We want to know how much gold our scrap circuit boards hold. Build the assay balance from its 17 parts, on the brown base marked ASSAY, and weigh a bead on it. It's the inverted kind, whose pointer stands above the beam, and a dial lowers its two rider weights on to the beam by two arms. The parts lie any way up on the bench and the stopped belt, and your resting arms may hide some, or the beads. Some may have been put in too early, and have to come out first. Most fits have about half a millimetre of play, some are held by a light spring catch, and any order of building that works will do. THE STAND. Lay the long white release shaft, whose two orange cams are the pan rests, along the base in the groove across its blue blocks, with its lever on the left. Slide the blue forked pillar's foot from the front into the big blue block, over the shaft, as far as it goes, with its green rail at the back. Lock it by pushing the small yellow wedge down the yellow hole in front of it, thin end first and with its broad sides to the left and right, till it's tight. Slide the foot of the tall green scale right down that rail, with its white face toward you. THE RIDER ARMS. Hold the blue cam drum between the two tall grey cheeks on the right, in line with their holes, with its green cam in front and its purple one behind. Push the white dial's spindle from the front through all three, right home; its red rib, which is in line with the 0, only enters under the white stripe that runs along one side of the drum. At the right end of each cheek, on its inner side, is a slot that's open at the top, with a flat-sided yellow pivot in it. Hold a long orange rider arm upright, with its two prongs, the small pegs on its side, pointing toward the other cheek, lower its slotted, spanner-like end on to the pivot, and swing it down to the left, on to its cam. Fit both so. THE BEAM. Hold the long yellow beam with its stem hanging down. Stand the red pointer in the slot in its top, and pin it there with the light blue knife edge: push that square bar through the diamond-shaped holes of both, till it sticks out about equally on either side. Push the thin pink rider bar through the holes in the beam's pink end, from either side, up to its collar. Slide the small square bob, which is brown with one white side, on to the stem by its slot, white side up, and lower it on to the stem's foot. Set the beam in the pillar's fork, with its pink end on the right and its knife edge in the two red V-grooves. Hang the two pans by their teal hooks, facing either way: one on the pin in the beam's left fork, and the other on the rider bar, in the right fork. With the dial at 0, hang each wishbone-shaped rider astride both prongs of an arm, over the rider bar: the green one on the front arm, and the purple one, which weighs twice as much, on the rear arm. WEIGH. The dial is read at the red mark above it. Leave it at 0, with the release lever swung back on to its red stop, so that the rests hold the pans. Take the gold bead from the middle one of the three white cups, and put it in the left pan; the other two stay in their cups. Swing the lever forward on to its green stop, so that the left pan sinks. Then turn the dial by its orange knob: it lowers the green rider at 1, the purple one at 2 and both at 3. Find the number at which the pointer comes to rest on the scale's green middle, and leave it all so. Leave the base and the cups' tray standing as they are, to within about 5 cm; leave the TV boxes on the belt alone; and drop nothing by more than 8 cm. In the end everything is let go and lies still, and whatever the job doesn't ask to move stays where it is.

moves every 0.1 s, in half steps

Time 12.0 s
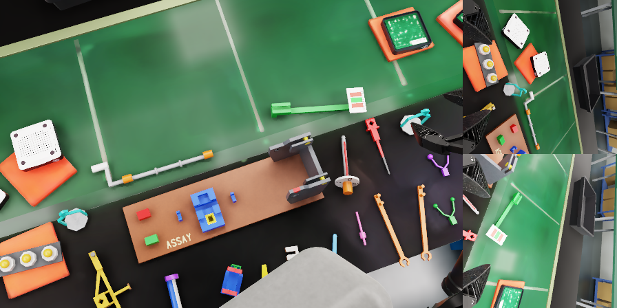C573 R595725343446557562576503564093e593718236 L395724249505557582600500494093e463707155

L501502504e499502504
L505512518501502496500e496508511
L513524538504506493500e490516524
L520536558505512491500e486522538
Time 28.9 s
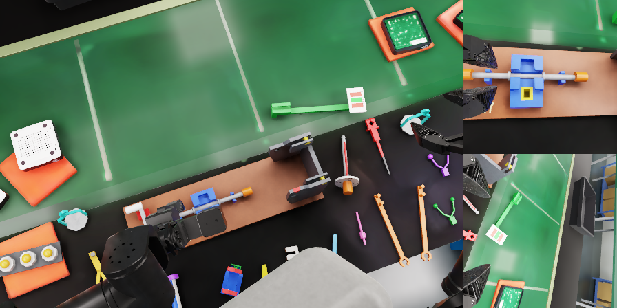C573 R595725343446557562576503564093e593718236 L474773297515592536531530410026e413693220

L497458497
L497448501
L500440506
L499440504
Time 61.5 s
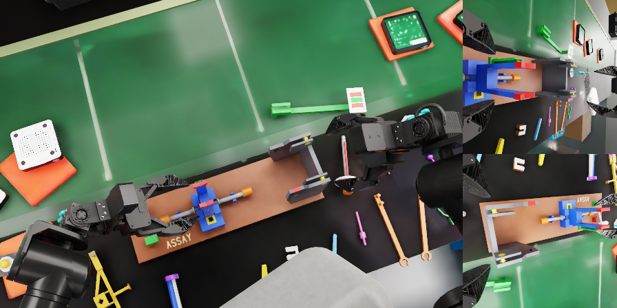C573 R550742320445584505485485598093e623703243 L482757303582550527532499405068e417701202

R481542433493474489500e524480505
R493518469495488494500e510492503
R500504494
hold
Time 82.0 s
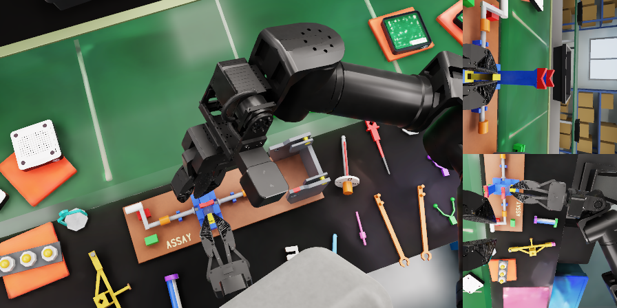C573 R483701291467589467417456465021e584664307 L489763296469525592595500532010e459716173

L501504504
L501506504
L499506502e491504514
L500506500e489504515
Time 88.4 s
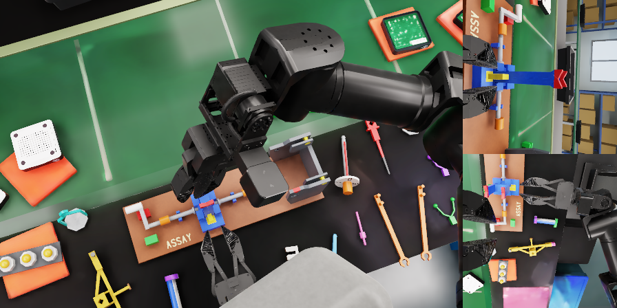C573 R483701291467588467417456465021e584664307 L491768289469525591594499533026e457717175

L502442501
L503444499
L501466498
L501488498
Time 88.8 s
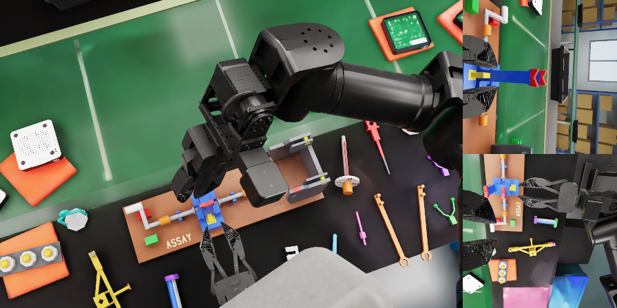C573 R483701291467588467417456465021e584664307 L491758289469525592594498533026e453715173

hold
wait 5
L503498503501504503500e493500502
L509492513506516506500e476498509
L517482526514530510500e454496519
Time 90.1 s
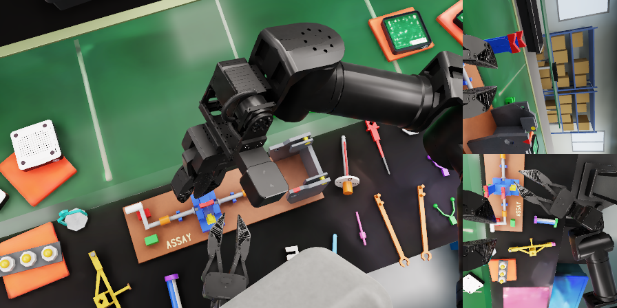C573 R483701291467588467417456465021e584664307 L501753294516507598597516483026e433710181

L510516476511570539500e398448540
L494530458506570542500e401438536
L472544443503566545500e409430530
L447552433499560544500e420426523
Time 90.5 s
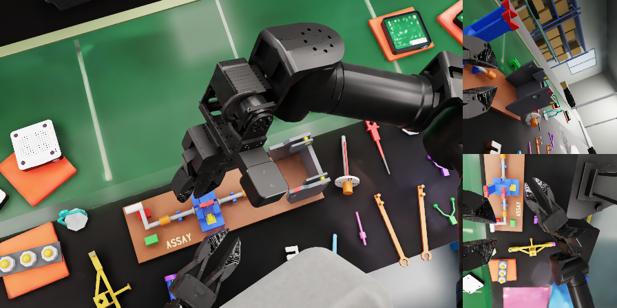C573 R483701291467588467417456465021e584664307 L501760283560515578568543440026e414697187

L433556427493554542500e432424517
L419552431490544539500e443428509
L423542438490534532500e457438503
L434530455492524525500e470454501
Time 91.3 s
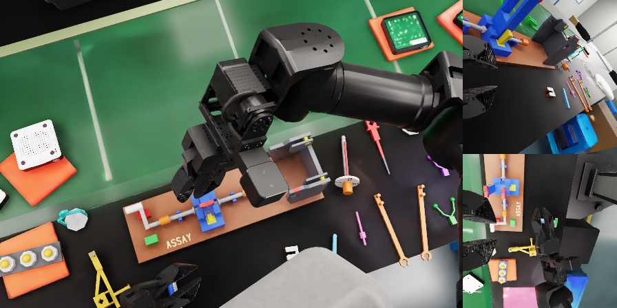C573 R483701291467588467417456465021e584664307 L482772266575542552528551419026e402681189

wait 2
L506498500500502500500e501502504
L524500497499512502500e501506511
L549500490499524504500e503510524
L565496487500534506500e503510537
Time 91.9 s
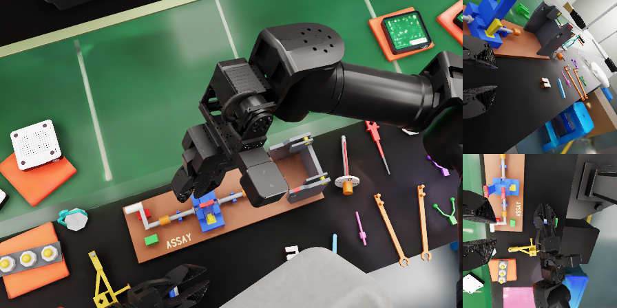C573 R483701291467588467417456465021e584664307 L489772264579545541516550415026e402682192

L574498479498544512500e502510547
L571500472501552517500e503508557
L561500466502558521500e502502568
L539508462501560530500e502494574
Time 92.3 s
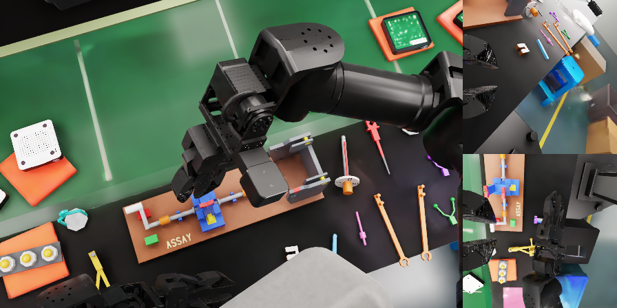C573 R483701291467588467417456465021e584664307 L501774256581557508475548416026e403683204

L515512465503562537500e503486578
L487514467506564542500e504478583
L458514479509560547500e504468581
L431512491507556550500e506460577
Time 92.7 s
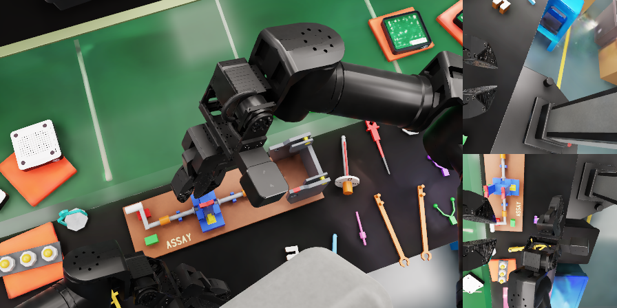C573 R483701291467588467417456465021e584664307 L495778249555581478427533440026e403678220

L415506503507550550500e507456573
L405500517510542549500e506454562
L405492523511536547500e505454552
L416486527508528540500e506460542
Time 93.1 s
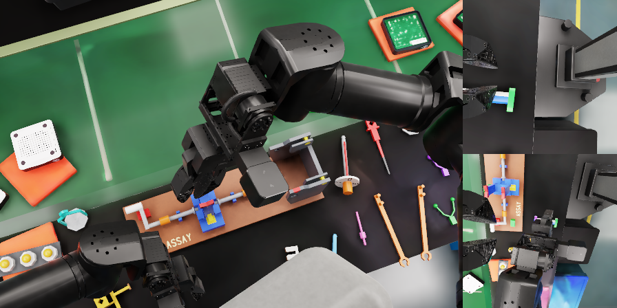C573 R483701291467588467417456465021e584664307 L476778252515595472406505466026e405670232

L437486522506520529500e505468531
L462490515504512516500e503480518
L486496506502504507500e500492506
hold
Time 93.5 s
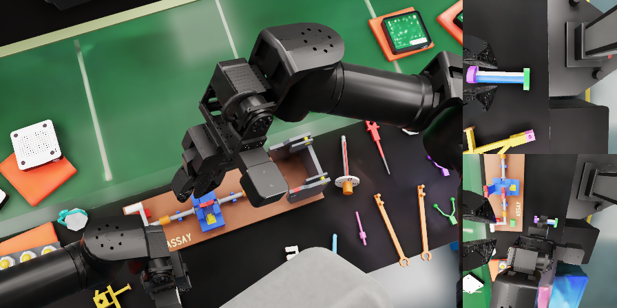C573 R483701291467588467417456465021e584664307 L469776254503596474404495472026e405666236

hold
hold
hold
L500506500500502500509
L501510498500500500509
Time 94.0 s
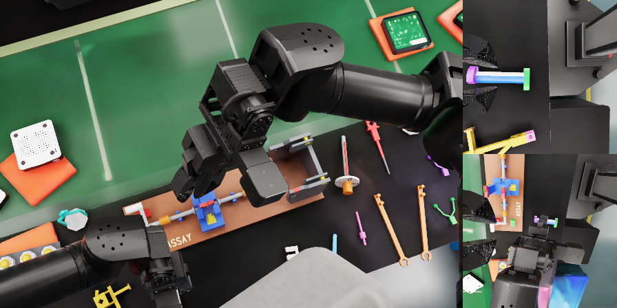C573 R483701291467588467417456465021e584664307 L469776254503596474404495473028e405666236

L501514496499500502507
L500514494
L499512496
L499512496
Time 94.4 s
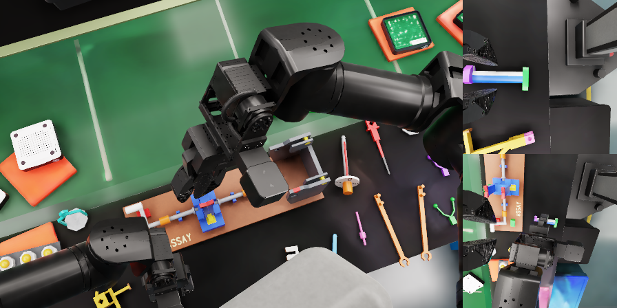C573 R483701291467588467417456465021e584664307 L469779253502596474404494473035e406668236

L501512496
L501510496497500501500
L501508498
L501508496
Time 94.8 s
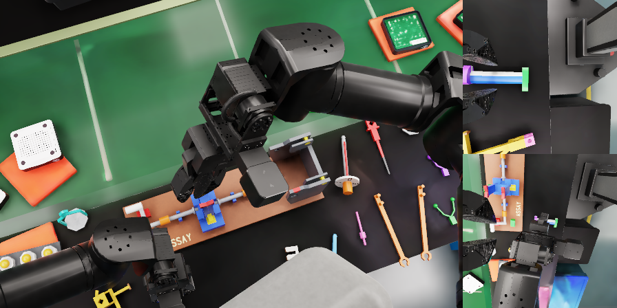C573 R483701291467588467417456465021e584664307 L469780253501596473404494473035e407668237

L499510496
L499510496
L499510497
L501510496499500502500
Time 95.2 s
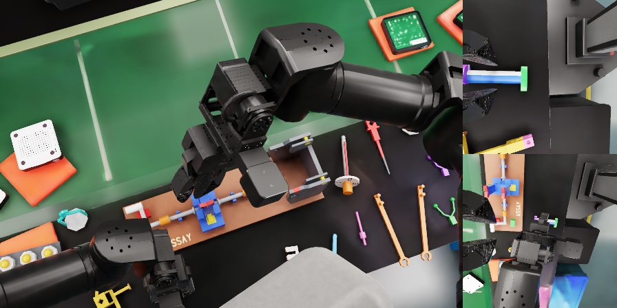C573 R483701291467588467417456465021e584664307 L469782253501596473404493473035e407669237

L501506498
L501506496
L499508496
L499508496
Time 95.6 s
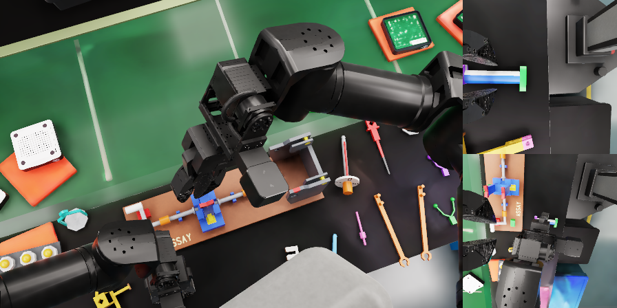C573 R483701291467588467417456465021e584664307 L469783252500596473404493474035e408670238

L501504498
hold
hold
hold
L500502500500498500473
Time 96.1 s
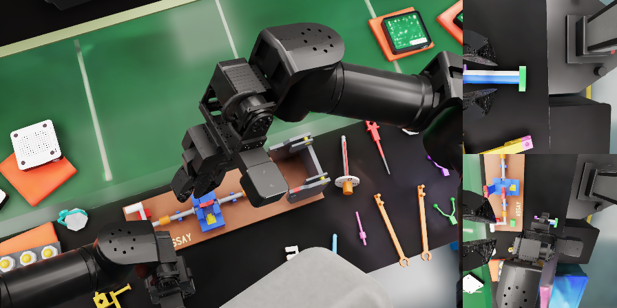C573 R483701291467588467417456465021e584664307 L469784252500596473404492473032e408670238

L500502500500498500473
L500500500500500500480
L498500499500500500489
L498500499500500500489
L498500499500500500489
L498496499
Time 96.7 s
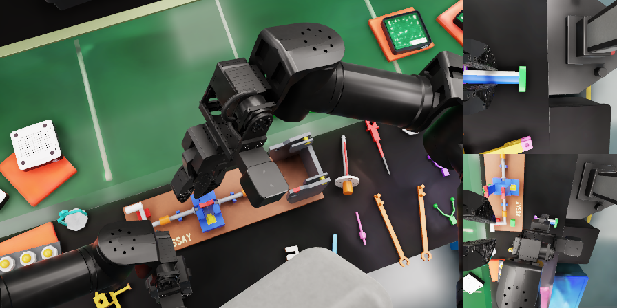C573 R483701291467588467417456465021e584664307 L469784252500596473404493473020e408670237

L500492500
L500490500
L501488503
L501464503
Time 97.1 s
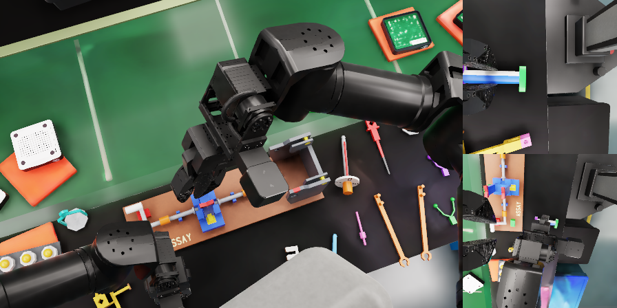C573 R483701291467588467417456465021e584664307 L469781251500596472404492473020e407669237

L503442503
L502434507
L502434507
L502460507
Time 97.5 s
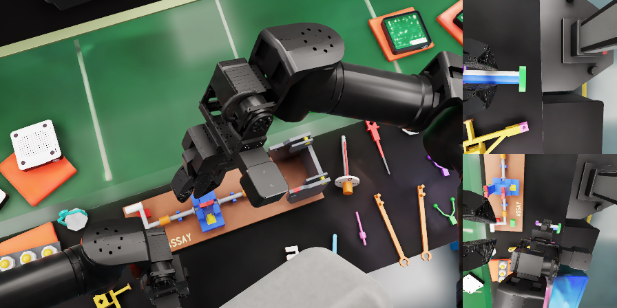C573 R483701291467588467417456465021e584664307 L469770251500596472404492473020e404664234

L502486507
hold
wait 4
R519498508e516492501
R568492531501498496500e552468499
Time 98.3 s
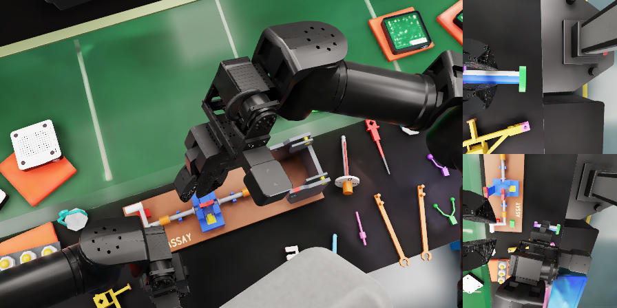C573 R484701292467588467417456465021e585664307 L469769252500596473404493473020e404663234

R625480557504498493500e596440494
R655460567504502495500e622424479
R658446557500504500500e624426463
R632446541499504504500e603442457
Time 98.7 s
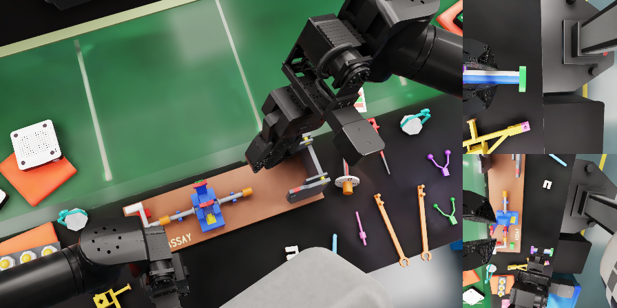C573 R513693302469589466417458463021e607651303 L469769252500596473404493473020e404663234

R585462524501506504500e567464466
R534484511e528486485
R508498500
hold
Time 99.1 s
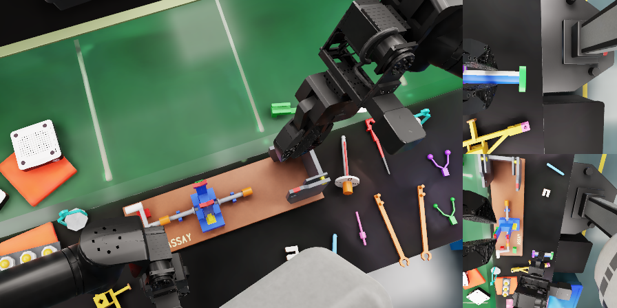C573 R523688305467589467417456466021e616646299 L469769252500596473404493473020e404664235

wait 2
L519498520502502494490e506504508
L567488575511504478490e520512529
L628468636519506458490e539524550
L671436666524506443490e555532559
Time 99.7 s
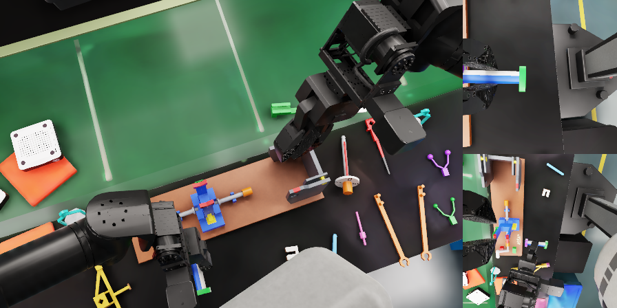C573 R523689305467589467417456465021e616646299 L487764271521596481404516477020e409667241

L685406662522504436490e560536556
L660396627516502440490e555532546
L603424580510500461490e537522528
L541470531503500484490e517510512
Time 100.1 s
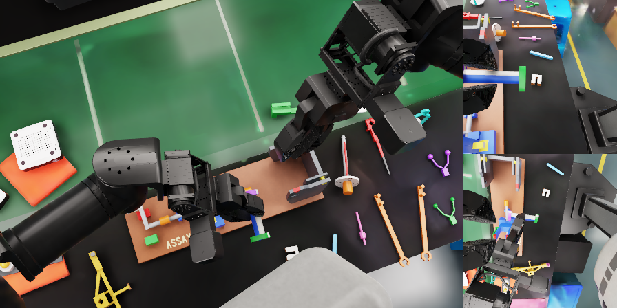C573 R524689305467588467417456466021e616646299 L514747293552585490415550481020e418671249

L511496505
hold
L503502497
L504500495
L504502495
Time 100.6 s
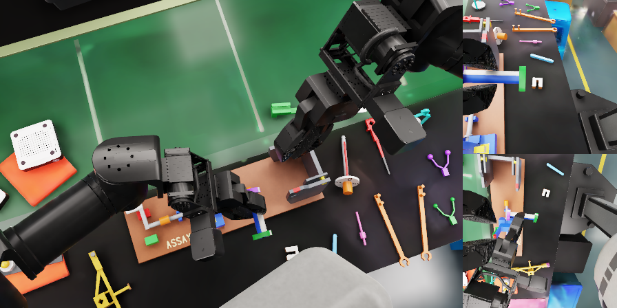C573 R524689305467588467417456466021e616646299 L514746293553584490416551481020e418672249

L503502497
hold
hold
L504500508e503500503
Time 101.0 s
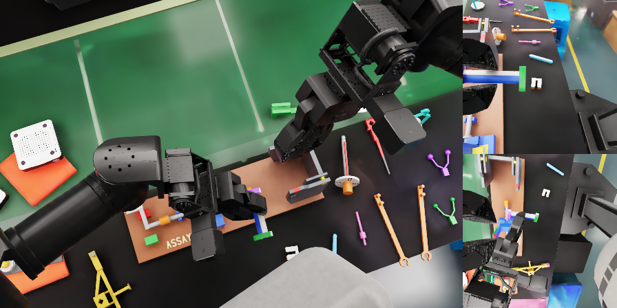C573 R524689305467588467417456466021e616646299 L515747293553584490416551481020e419672249

L516498530502498494490e515502513
L530490558503494484490e530502526
L540484579504492480490e542500534
L546480589504492480490e553500539
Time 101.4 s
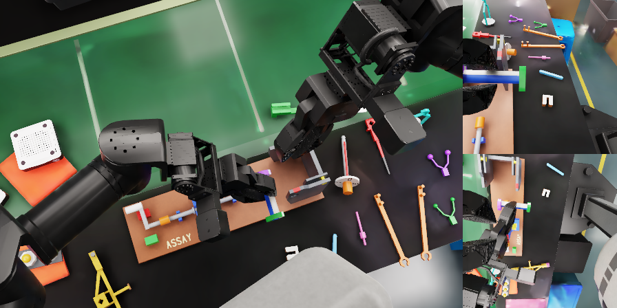C573 R524689305467588467417456466021e616646299 L522745304563577493423561479020e425672255

L548474590505492478490e557500540
L542472580505490478490e551498532
L531474564503492484490e540496525
L517482539500496492490e528496517
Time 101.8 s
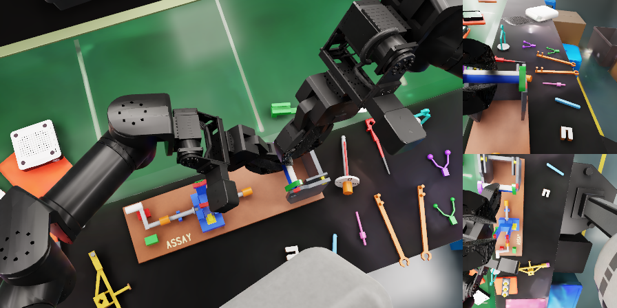C573 R524689305467588467417456466021e616646299 L530740318573568497433571477020e434672261

L506490521e512498508
L501496509
L501496504
L501496503
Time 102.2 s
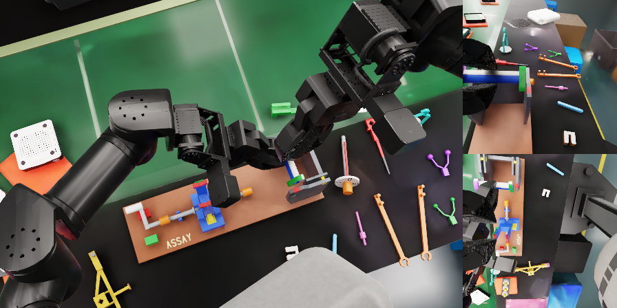C573 R524689305467588467417456466021e616646299 L530739319574568498434571476020e436672261

L499496502
L499496502
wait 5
L500506500
L500512500
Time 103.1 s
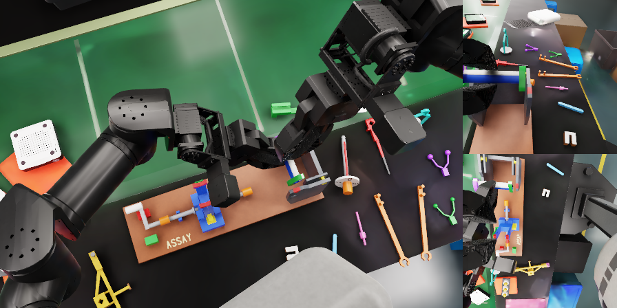C573 R524689305467588467417456466021e616646299 L530739320574568498434571477020e436672261

L501516498
L504516495
L504516495
L504516495
